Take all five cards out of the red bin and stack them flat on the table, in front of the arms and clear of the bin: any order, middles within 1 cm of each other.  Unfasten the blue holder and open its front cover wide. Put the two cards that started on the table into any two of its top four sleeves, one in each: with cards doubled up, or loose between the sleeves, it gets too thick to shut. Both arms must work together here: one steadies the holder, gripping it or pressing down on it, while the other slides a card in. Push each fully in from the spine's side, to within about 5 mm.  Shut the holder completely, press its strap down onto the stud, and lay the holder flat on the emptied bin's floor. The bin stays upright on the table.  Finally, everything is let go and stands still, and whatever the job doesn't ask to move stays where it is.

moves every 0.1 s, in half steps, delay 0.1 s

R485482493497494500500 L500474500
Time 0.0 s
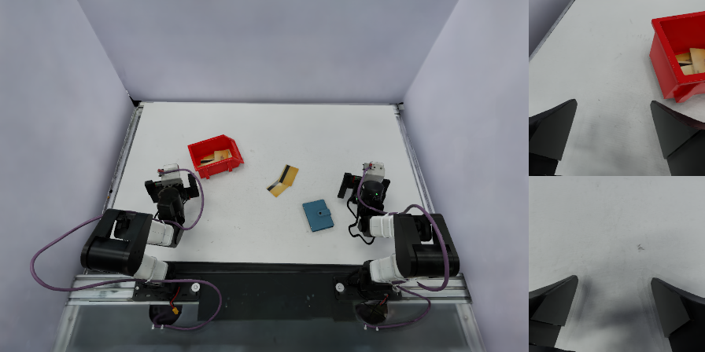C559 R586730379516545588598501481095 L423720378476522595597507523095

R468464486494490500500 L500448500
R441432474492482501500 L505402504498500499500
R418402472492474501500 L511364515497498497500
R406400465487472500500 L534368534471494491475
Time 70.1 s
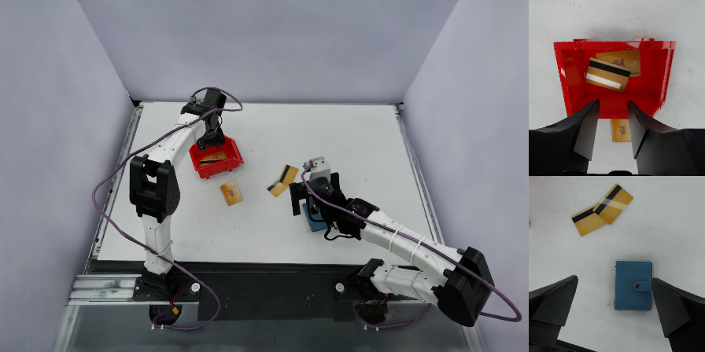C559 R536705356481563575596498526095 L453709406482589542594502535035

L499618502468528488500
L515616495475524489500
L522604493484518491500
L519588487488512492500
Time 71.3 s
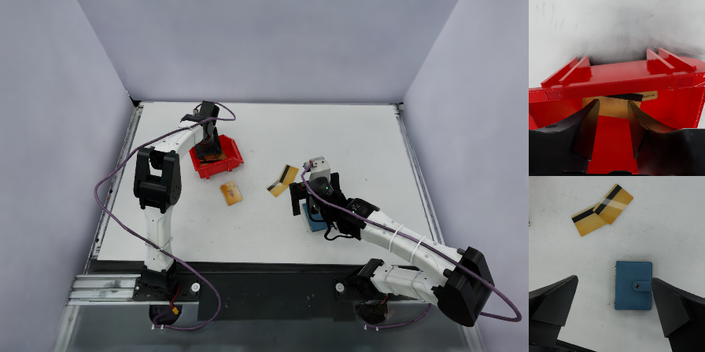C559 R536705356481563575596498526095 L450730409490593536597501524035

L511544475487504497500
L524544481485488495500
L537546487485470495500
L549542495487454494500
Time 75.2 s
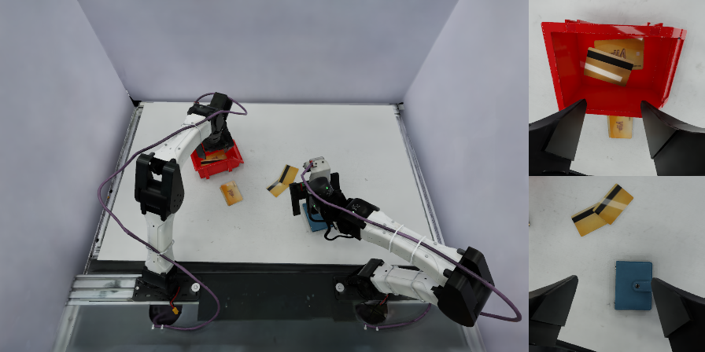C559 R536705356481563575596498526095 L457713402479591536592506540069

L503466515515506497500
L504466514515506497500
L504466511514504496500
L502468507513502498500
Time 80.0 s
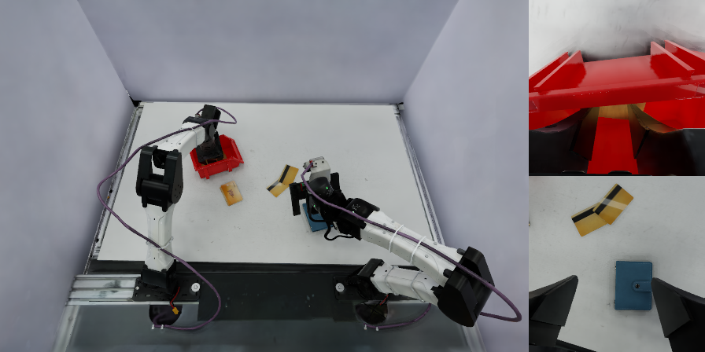C559 R536705356481563575596498526095 L451734407491595530597501525036

L518512510500464500500
L522514511499462502500
L523514507499460502500
L517514501497468503500
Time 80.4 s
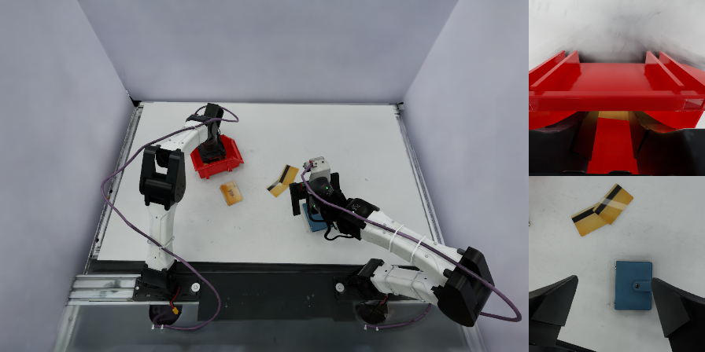C559 R536705356481563575596498526095 L454734409488595530593500538036

L508514497497478503500
L502514494497486503500
L500514494497492503500
L500514494496494502500
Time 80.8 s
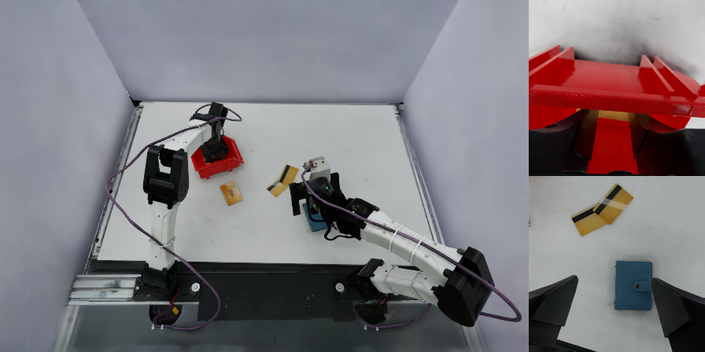C559 R536705356481563575596498526095 L455734409485594530589499546036

L500514494495494503500
L500514494495496503500
L501514493
L499512492
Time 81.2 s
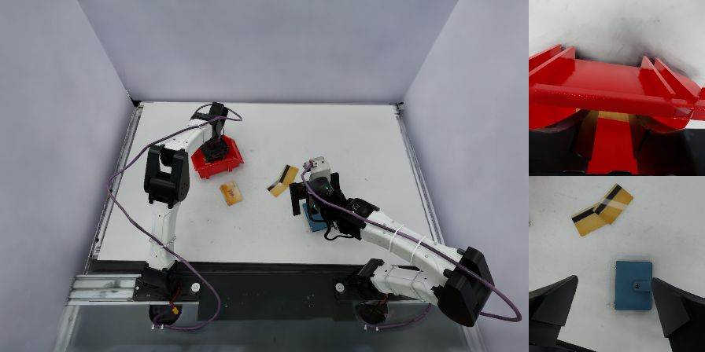C559 R536705356481563575596498526095 L455734409484594529588500548036

L498512493
L498512493
L500496494
L499482492
L499460492
L498438493
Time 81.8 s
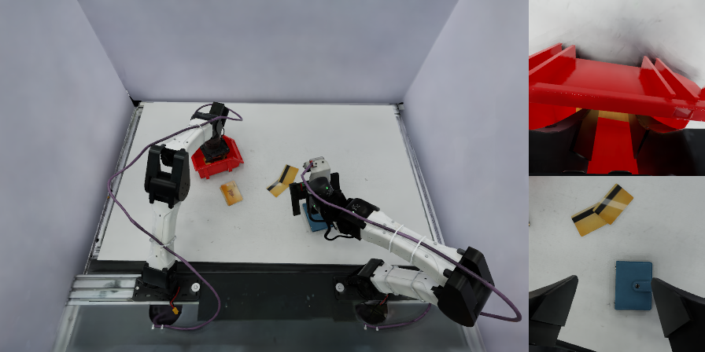C559 R536705356481563575596498526095 L455734409483595527587501549036

L498402499
L499372504
L501368496515510505534
L500378484522518511534
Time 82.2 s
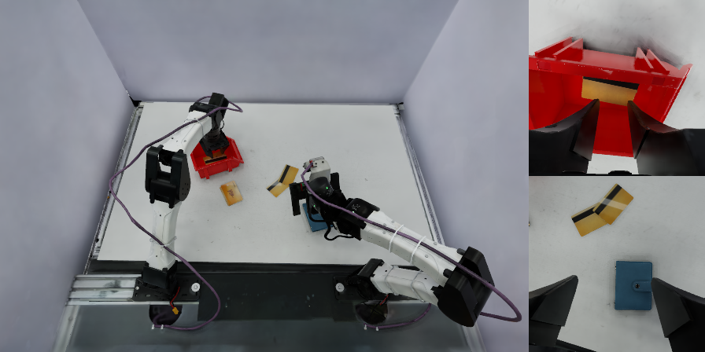C559 R536705356481563575596498526095 L456722410484595528587501549040

L501414462524524515524
L504418459531528516500
L501426483532522512500
L497434510532514506500
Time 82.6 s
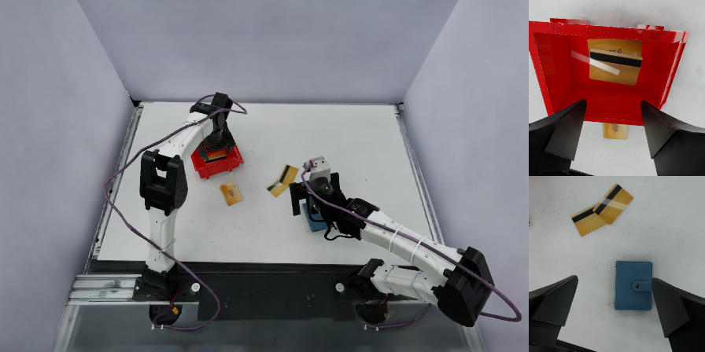C559 R536705356481563575596498526095 L458716402481593532591505541069

L492448528526508504500
L489462519519504503500
L487464512514504502500
L488464511513504503500
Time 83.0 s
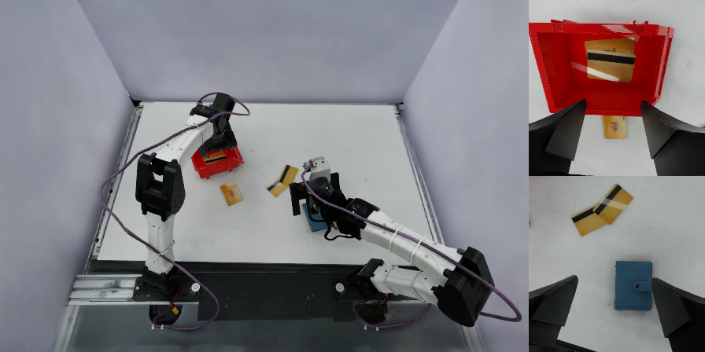C559 R536705356481563575596498526095 L460713403482590539593503538069

L489464509512504502500
L491466508512502502500
L492476506508500499500
L495492503
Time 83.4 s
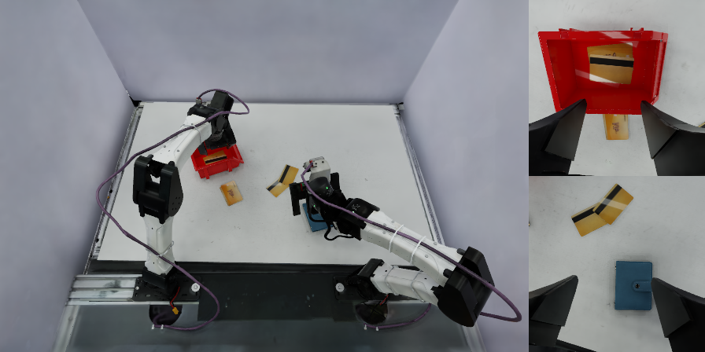C559 R536705356481563575596498526095 L459709404482588544593502536069

L496506502
L496514499
L498512499
L500512497
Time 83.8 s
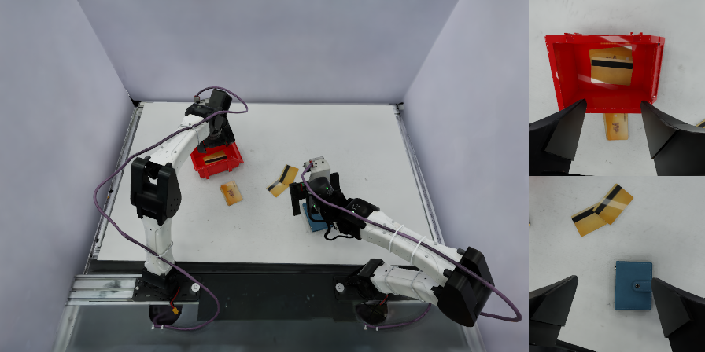C559 R536705356481563575596498526095 L458707404482587545593501536069

L501508498
L503508500
L503508500
L503508500
L503508500
L503506500
L503506500
L503506500
L503506500
L502502501
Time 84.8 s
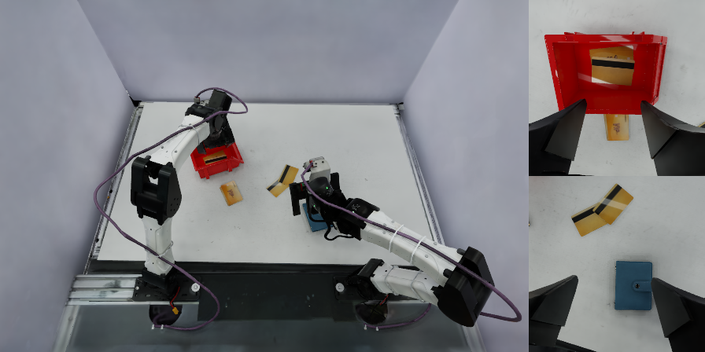C559 R536705356481563575596498526095 L458708404481588545593502536069

L501498498
L501496498
L500496500
L495516506493502496525
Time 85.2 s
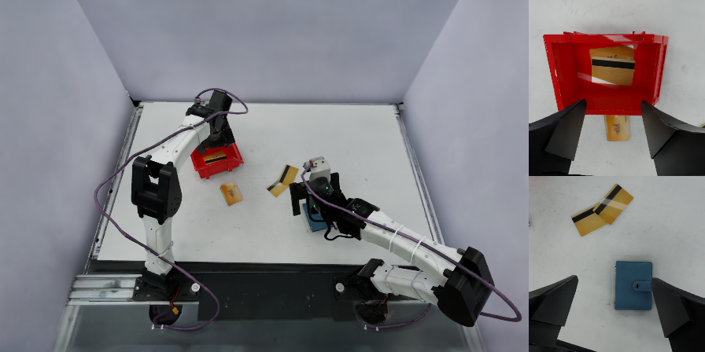C559 R536705356481563575596498526095 L458709404481588544593502536069

L488534511484504494525
L486570514471508488518
L486592514459512483500
L495592506468514486500
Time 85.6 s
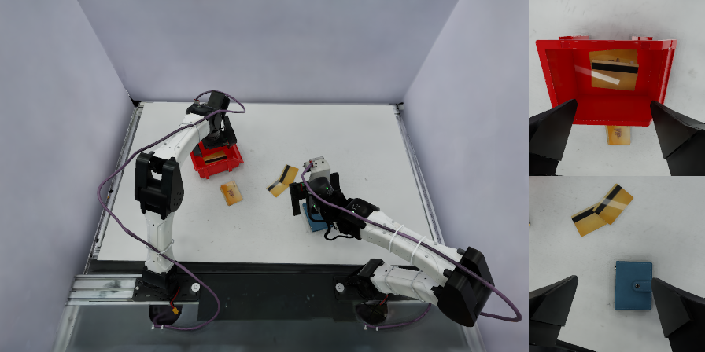C559 R536705356481563575596498526095 L456716406483591537593503536094

L504582495479512487500
L512554489491512492500
L515538495500510494500
L514522502502508494500
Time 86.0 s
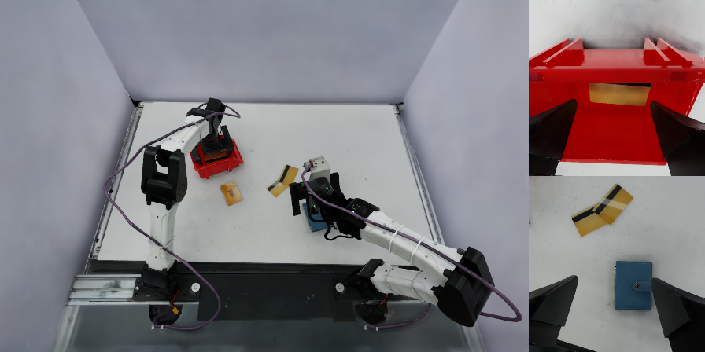C559 R536705356481563575596498526095 L454729406487596525594504534094

L513514503502506494500
L513506500501506496500
L511504499500506497500
L510504495500506497500
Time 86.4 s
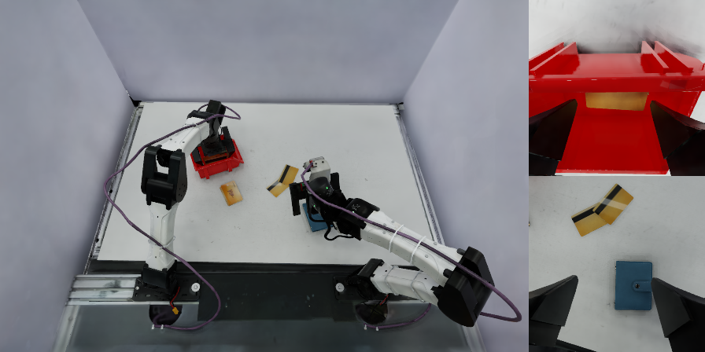C559 R536705356481563575596498526095 L454731407488596527594502534094

L510504495500506497500
L508504494
L505498497
L504494501
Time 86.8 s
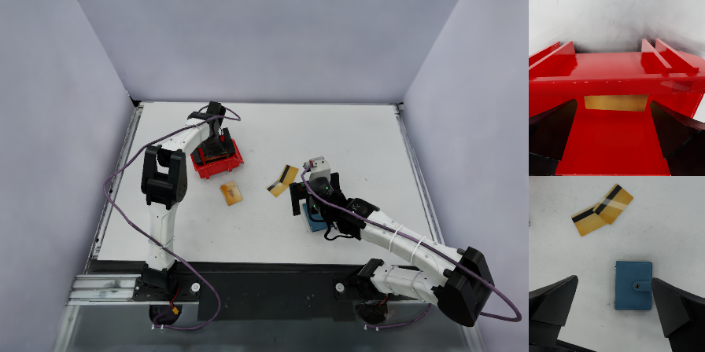C559 R536705356481563575596498526095 L455732406490596526595502532094

L502494501
L500494500
L500494500
L500492500
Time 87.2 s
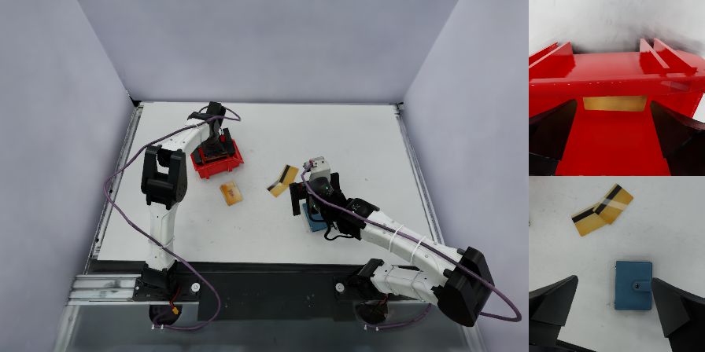C559 R536705356481563575596498526095 L455733406490596526595501531094

L500492503
L499492502
L499492502
L502492501
L500492500
L500492500
L499492502
L500492500
L500494500
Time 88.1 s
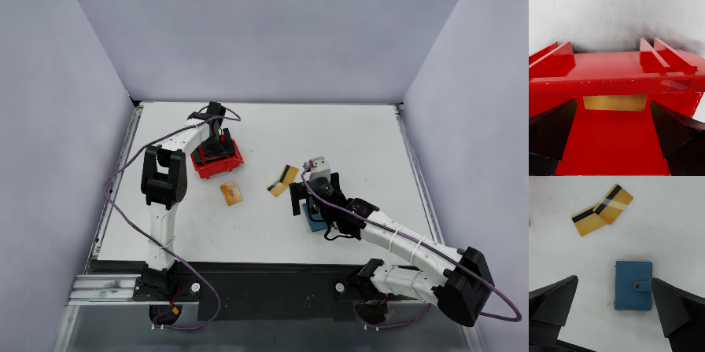C559 R536705356481563575596498526095 L455732406490596526595501531094

hold
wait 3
L498512499
L500522500
L498530496
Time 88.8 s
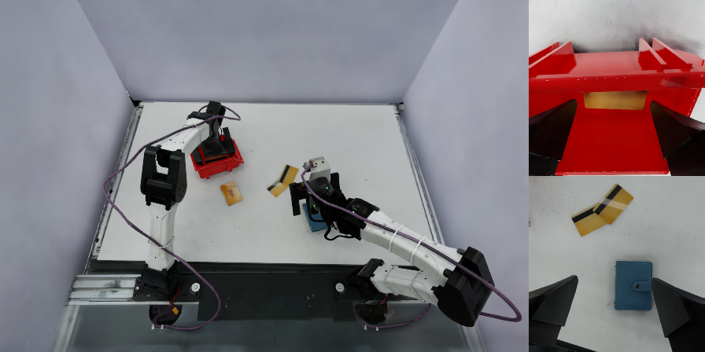C559 R536705356481563575596498526095 L455732406490596527595501531094

L498534493
L498526496
L500514500
L499512502
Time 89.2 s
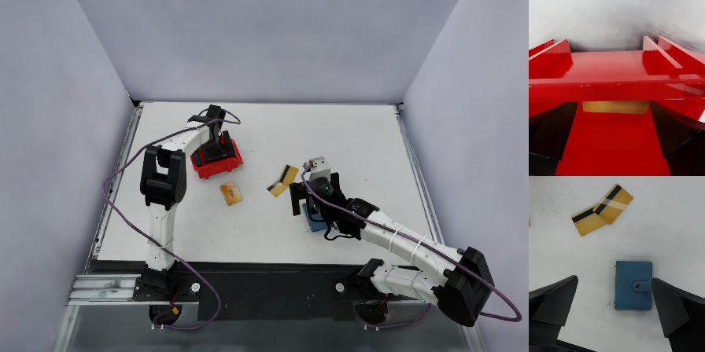C559 R536705356481563575596498526095 L455735405490596526595501531094

L499512502
L499510502
L500512500
L500512500499500502492
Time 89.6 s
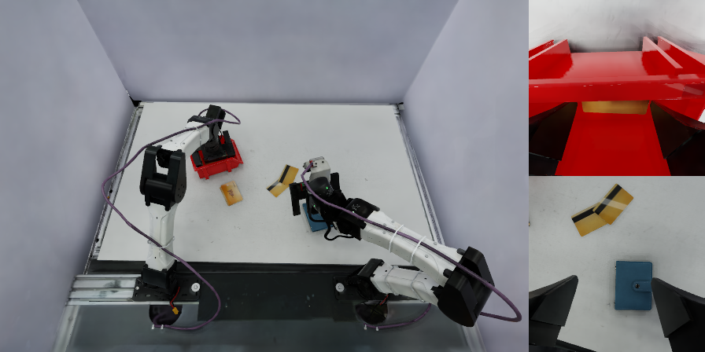C559 R536705356481563575596498526095 L455735405491596527595501531094

L500510500499500502492
L498510499499500502489
L498510499499500502494
L498510499497500500492
